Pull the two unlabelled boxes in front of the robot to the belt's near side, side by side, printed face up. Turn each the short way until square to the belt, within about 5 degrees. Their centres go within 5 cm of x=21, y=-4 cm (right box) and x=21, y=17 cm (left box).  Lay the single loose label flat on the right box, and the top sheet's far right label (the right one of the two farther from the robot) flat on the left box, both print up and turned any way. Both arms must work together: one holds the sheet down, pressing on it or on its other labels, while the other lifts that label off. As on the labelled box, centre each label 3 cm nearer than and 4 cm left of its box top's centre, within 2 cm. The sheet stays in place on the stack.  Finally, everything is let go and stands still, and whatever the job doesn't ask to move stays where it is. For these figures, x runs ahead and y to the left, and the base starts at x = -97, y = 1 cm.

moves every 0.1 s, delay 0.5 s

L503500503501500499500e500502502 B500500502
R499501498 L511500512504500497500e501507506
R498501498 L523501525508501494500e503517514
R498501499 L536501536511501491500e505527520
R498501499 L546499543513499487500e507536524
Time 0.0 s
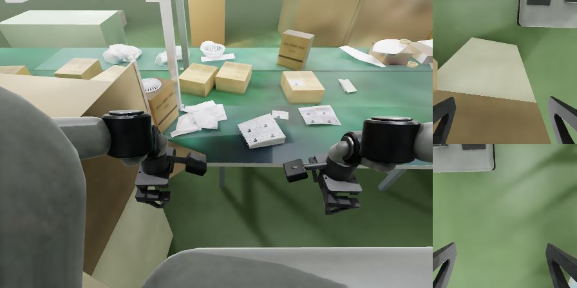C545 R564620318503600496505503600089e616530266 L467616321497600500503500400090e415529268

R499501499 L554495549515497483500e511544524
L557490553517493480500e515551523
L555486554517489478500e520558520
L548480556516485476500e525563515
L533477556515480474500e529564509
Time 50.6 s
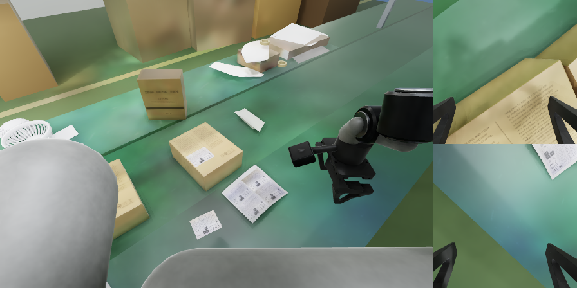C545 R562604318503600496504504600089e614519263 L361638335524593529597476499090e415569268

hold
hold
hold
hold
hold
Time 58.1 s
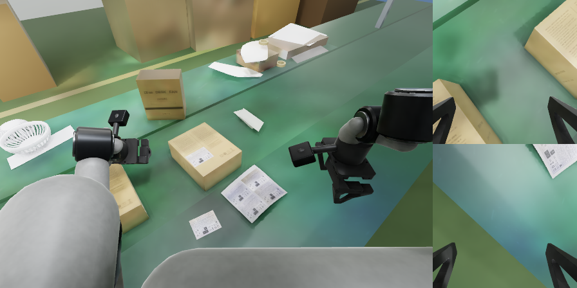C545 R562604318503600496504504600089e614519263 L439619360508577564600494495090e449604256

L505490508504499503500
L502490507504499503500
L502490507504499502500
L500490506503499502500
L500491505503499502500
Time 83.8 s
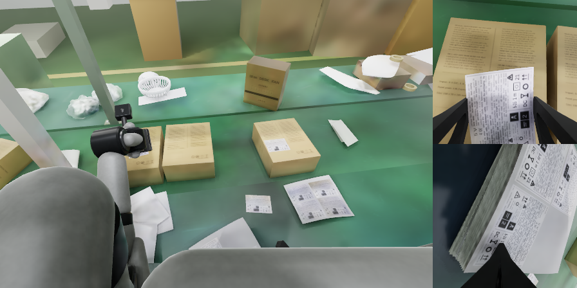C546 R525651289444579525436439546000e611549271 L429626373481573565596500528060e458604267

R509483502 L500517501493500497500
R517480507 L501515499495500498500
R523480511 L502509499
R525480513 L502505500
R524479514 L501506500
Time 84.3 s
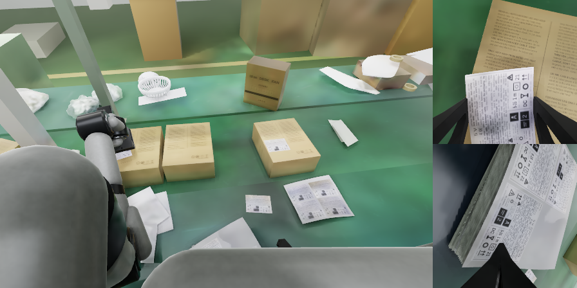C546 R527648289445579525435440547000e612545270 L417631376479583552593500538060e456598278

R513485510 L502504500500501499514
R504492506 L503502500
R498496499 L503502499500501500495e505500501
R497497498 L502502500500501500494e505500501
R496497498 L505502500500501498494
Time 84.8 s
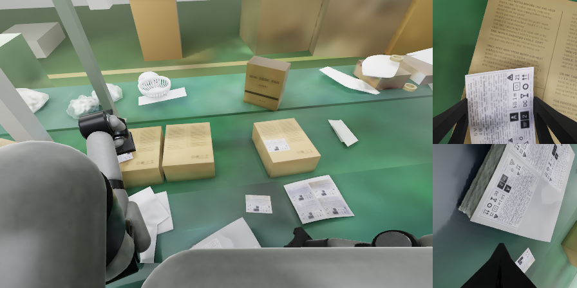C546 R538640294446581524433442546000e614534265 L416636375479585548592501539062e456596280

R497497498 L503499501
R498498498
hold
hold
hold
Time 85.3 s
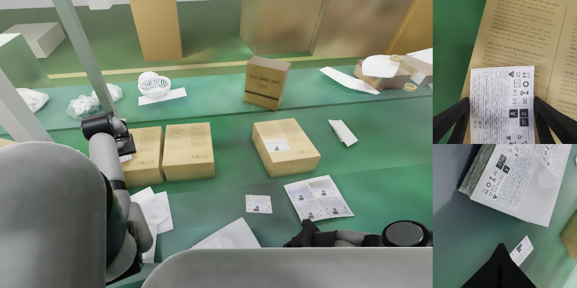C546 R539638295446580525434441547000e615531263 L416637375480585548593501538063e457596280

L500499500499500500508
L500499499499500500508
L499499499500500501505
hold
hold
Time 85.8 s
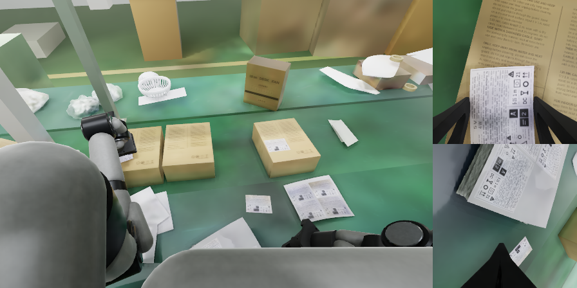C546 R538638295445580525434441547000e615531263 L417637375481585548593500537062e457596280

hold
L499499499500499500509
L499499500500499500509
L500499500500500500505
hold
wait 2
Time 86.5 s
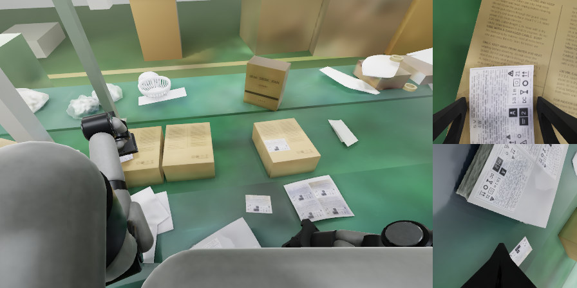C546 R538638295445580525434441547000e615531264 L417637375481586548593500537073e457596280

R499500510495505500514 L500498500
R498501520490511500510 L500496500
R497502527489513500518 L500494500
R497504523488513500510 L500493501
R498506521487514499516 L500493501
R498504523487514499512 L500493500
R498504524487514499517 L500490501
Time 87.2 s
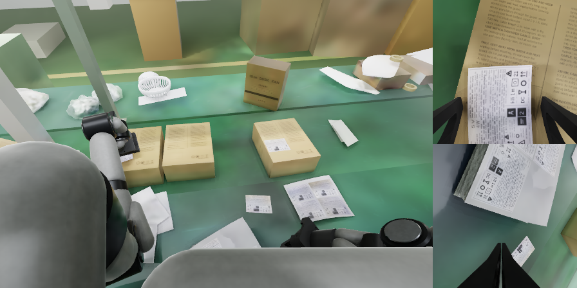C546 R538638299446581524440443556009e614532265 L417637375481586548593500537075e457597280

R499505523487514499512 L500488501502500501500
R498505522488513499516 L499484502504500502500
R498505522488513499511 L499484501505500502500
R498504523487514499517 L500487499504499502500
R497504523487514499512 L500487499504499502500
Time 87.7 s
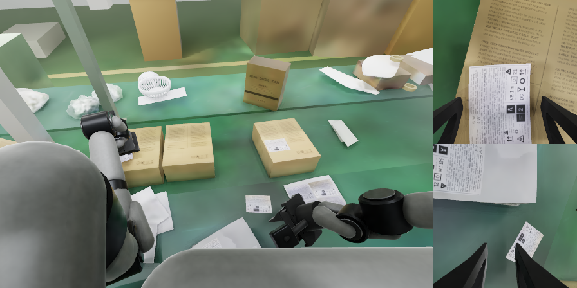C546 R536638312451585519458458581032e613536270 L417636375481586548593500537075e457597280

R497505523487514499517 L502484498505499502500
R496505522487513500512 L504483497506499502500
R496508521487513500517 L508486494506499502509
R497510519489512499511 L509489492505499501509
R497510512492508500507 L508493493503499501505
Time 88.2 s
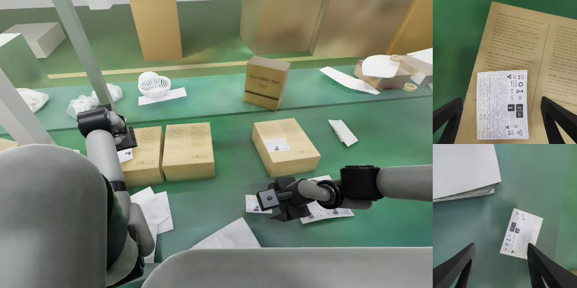C546 R534640326455589511484480597059e610542277 L417627375477581555593501538075e459599278

R497511504495503500500 L508495496502499501507
R500513500497501499500 L507495497502500500507
R501512499 L506496497502500500500
R501510501499501500500 L504496498e511502498
R501508502 L504497498501499501500e511502500
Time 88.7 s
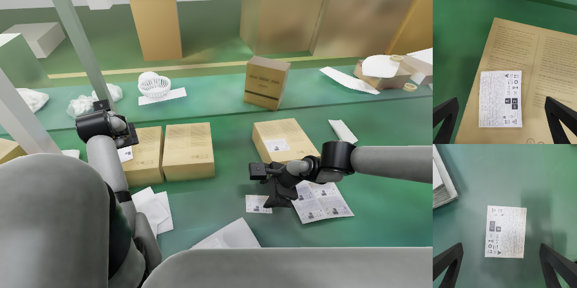C546 R533643336456590505503496600077e606548282 L419622372473575560592501540085e462602274

R501506502 L507496500
R500505502499500500500 L505497499502500499500
R500505503 L503496499
R500505502 L503497499
R500505500 L503497500
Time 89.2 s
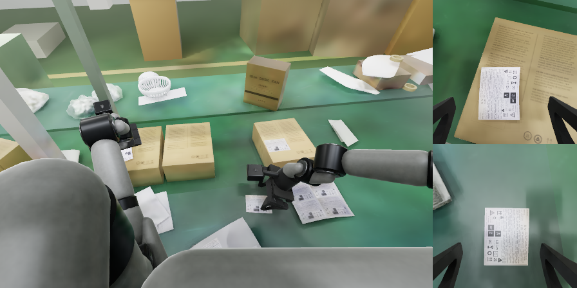C546 R533648335457590503505499600077e605552283 L421620371472573562591501541090e465603272

R501503501 L502497500
L502497500
L501498500
L502498501
L502499501
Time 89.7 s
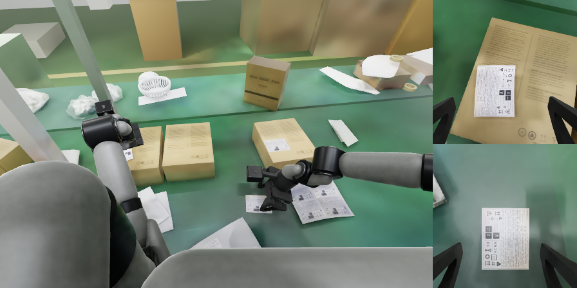C546 R532651336456590503506500600077e604553284 L422620370472573563591500541090e467604272

L501499500
L501498501
L501499500
hold
R498507501
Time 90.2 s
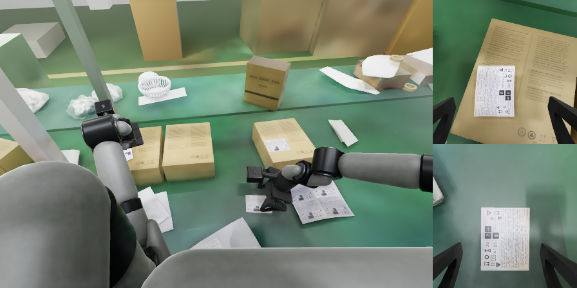C546 R533651336456590503506499600077e604554284 L422619370472573563591500541090e467604272

R497515502
R497517500
R496515500
R498509502
R498505501
R499504500
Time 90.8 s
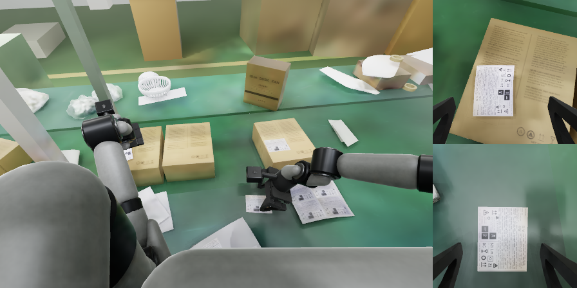C546 R533654337457590503506499600077e603556284 L423619370472573563591500541090e467604272

R500505500
R500503499500500500495
R500501499500500499495
hold
hold
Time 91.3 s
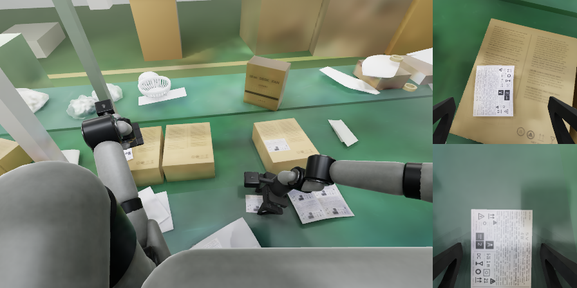C546 R532659337456590503505500600077e601560285 L423619370472573563591500541090e467604272

hold
hold
R500500500500500500495
R500500500500500500495
R500500499500500500494
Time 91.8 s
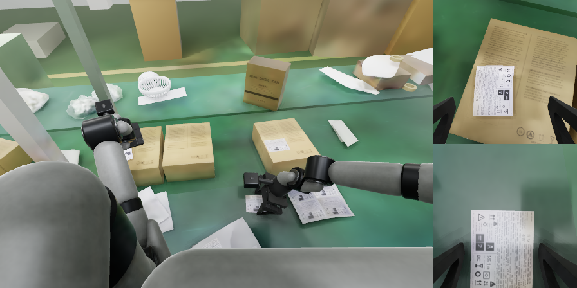C546 R532660337456590502505500600073e600560285 L423619370472573563591500541090e467604272

R500500499500500500495
hold
hold
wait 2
R501500500500501500495
R501500500500501500495
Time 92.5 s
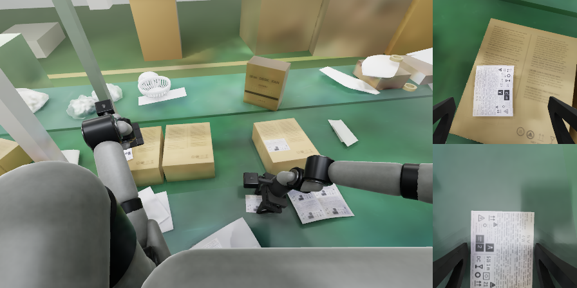C546 R531660337456590502505500600065e600560285 L423619370472573563591500541090e467604272

R501498499500500500494
R501498499500500500494
R501498500500500500495
R500498500500500500495
R500498500500500500507
R500498500
R500498500
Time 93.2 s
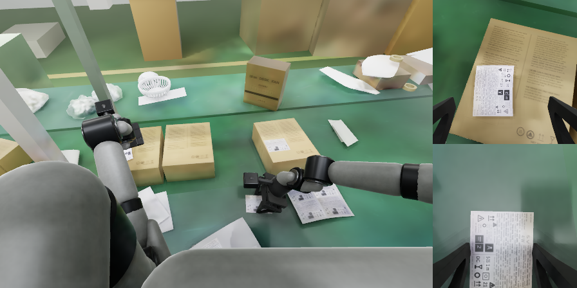C546 R531660337456590502505500600061e600560285 L423619370472573563591500541090e467604272

R499498500
hold
R500493500
R500488501
R501479501
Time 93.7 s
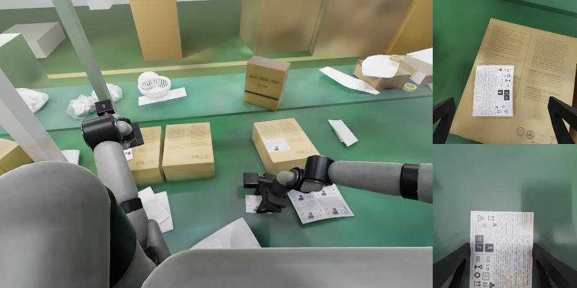C546 R531659337456590502505500600061e601560285 L423619370472573563591500541090e467604272

R502471501
R503467501
R504467501
R504480501
R502493500
R501500497
R501500497
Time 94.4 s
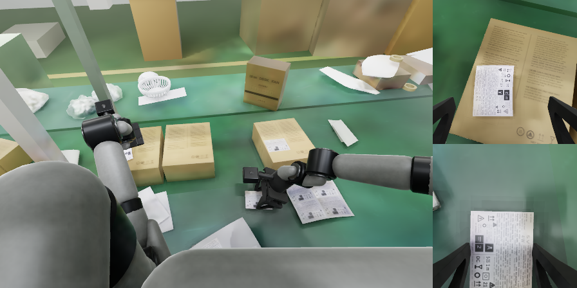C546 R530648337456590503505499600061e603555285 L423619370472573563591500541090e467604272

R501500497
R501500496
R501500498
hold
hold
hold
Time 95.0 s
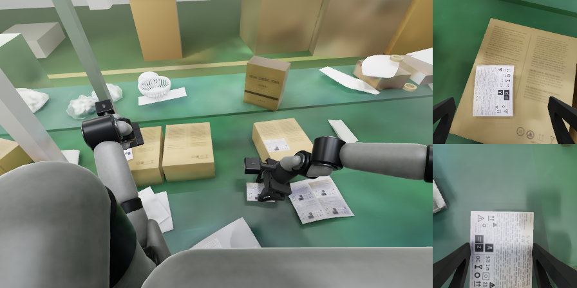C546 R531644338456590504505498600061e604551284 L423619370472573563591500541090e467604272

hold
R492493505501508501500
R483487511501516502500
R474482515503518504500
R472481516504517505500
R473483513503517504500
R474484512502517504500
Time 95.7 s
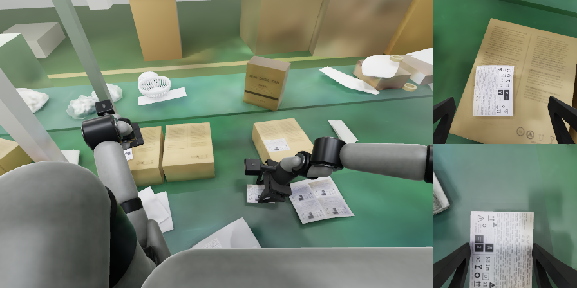C546 R531644337457590503509501600061e604552285 L423619370472573563591500541090e467604272

R472482514502517504500
R472482514502518504500
R469482515503518504500
R466483515502517505500
R464485516501515504500
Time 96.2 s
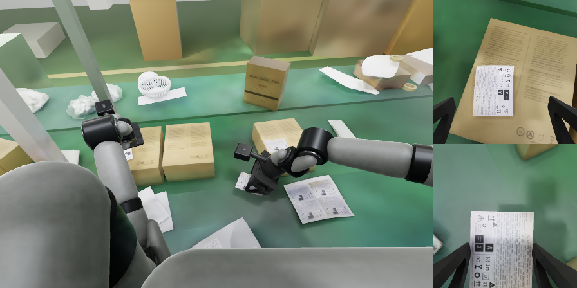C546 R521636344457588521541498591061e600558286 L423619370472573563591500541090e467604272

R466487519501513503500e439576483
R465491514501511504500
R459495509499507505500
R463493516500505502500e449512505
R468489524502506500500e452504509
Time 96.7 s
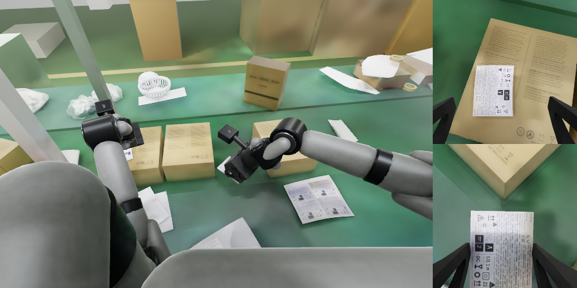C546 R509628353462585537568498573061e588574288 L423619370472573563591500541090e467604272

R477491515501504501500
R477495513
R475498518
R469495523501501499500e463487513
R475488517e470492507
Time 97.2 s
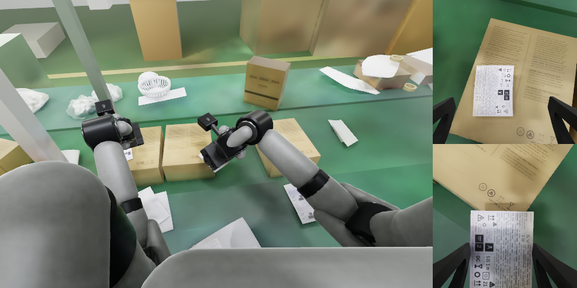C546 R491625362465584542577500564061e562591287 L423619370472573563591500541090e467604272

R473489514
R477495517
R477496519500500500500
R477488518
R485487514e479491502
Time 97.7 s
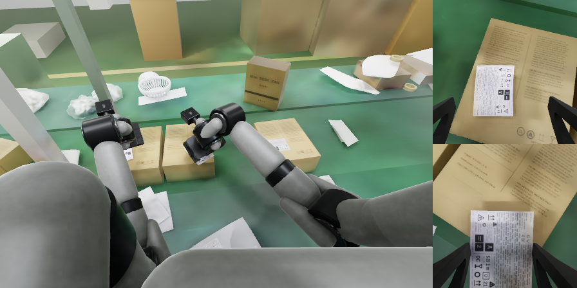C546 R479626368466584542577499563061e549588292 L423619370472573563591500541090e467604272

R490495510e482496498
R490503506
R491505505
R493500507
R494497508
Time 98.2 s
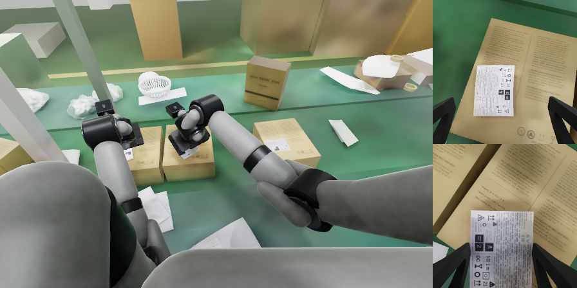C546 R471626375467585541577499564061e539581296 L423619370472573563591500541090e467604272

R494496508
R495496508501501500500
R496496506
R495495507
R496496507
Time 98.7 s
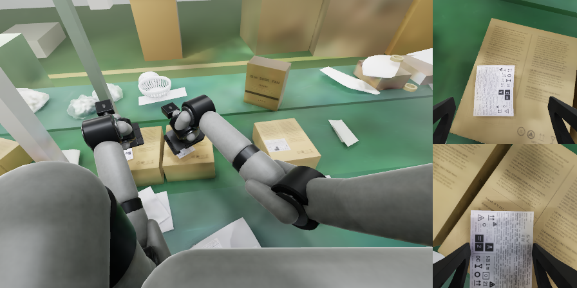C546 R467630376467586540577501563061e534579297 L423619370472573563591500541090e467604272

R498495506
R499494505e495500498
R499494505e496501498
R498496502
hold
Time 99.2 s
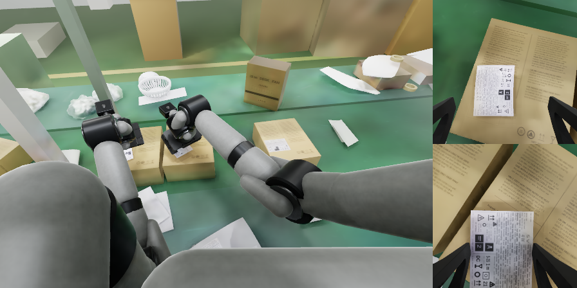C546 R465631377467586539578501563061e532577297 L423619370472573563591500541090e467604272

hold
hold
hold
R500498501
R499497500
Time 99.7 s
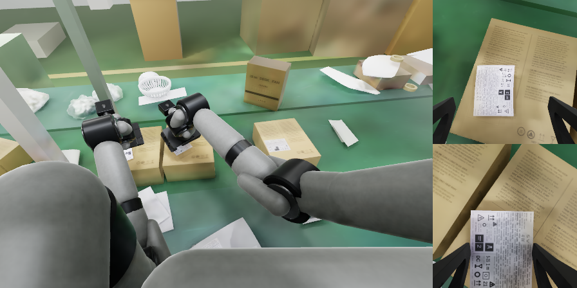C546 R465629378467585541578500563061e531576297 L423619370472573563591500541090e467604272

R500498500
hold
hold
hold
R498508503
R495516505
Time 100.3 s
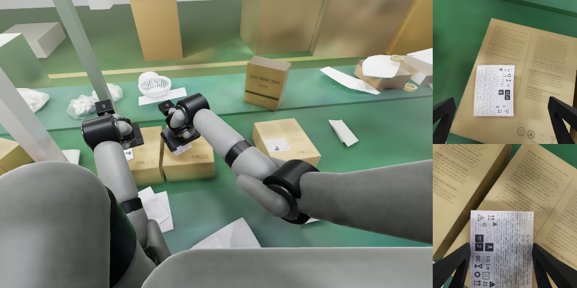C546 R465629378467585541578500563061e530576297 L423619370472573563591500541090e467604272

R496514503
R497503503
R497498504
R498501503
R500502501
hold
R500498501
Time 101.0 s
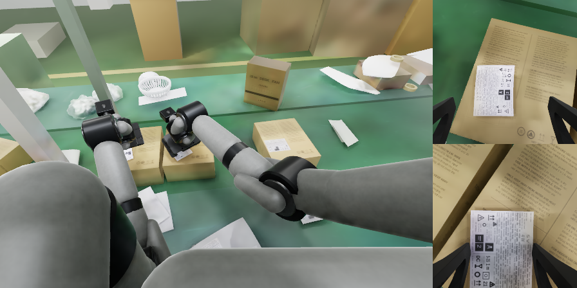C546 R464635379467586540578501563061e529575298 L423619370472573563591500541090e467604272

hold
hold
R500498501501500500514
R500498501501500500506
R500498501
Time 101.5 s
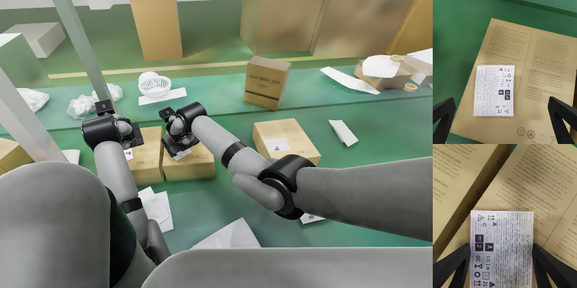C546 R464636379467586540578501563061e529574298 L423619370472573563591500541090e467604272

hold
hold
hold
hold
R500499500500500500508
R500500500500500500508
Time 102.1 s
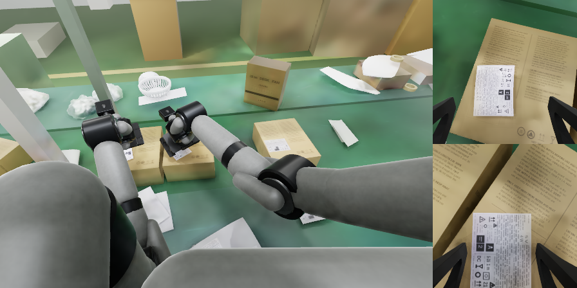C546 R463636379467585541578501563068e529574298 L423619370472573563591500541090e467604272

R500500500500500499506
hold
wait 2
R500494501
R500490501
R500481501
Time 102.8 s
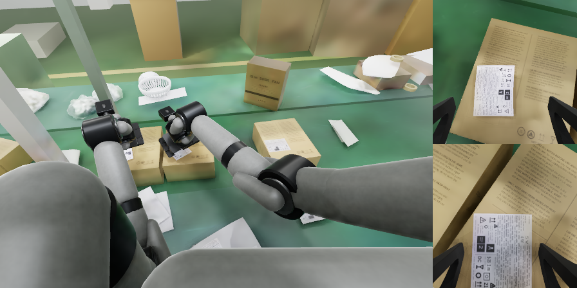C546 R463636379467585540578500563074e529574298 L423619370472573563591500541090e467604272

R500475500
R508470496501501501500
R518471492501502501500
R528485486501504501510
R533499481501504501510
R532505481500504501506
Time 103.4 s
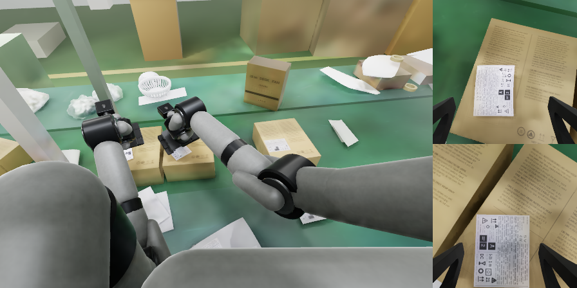C546 R462629379466585541578500563074e530576297 L423619370472573563591500541090e467604272

R521505487
R514501490500502500507
R514499490501502501507e504514485
R514499490501501501505e504514485
R513505490
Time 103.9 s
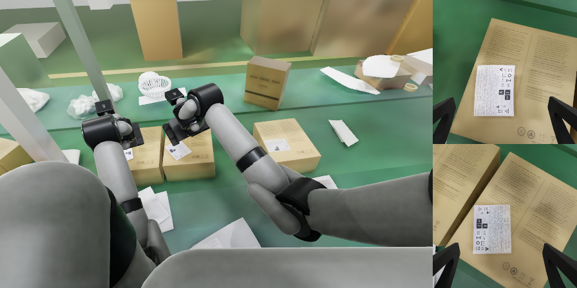C546 R476618374466582547581500558083e537586291 L423619370472573563591500541090e467604272

R509503491499501500500
R507501493
R506501494
R506502495500501500500
R506502495
